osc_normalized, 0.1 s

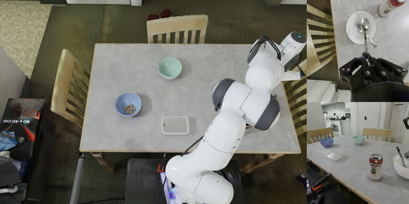R 564 -428 189, 0 1 -100, -7 100 1, 15. Camera -151 159 1333, 45 1 -89, 1 -100 -1

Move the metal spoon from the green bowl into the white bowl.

[-0.004, -0.001, -0.104, 0.003, 0.003, -0.003, 1.00]
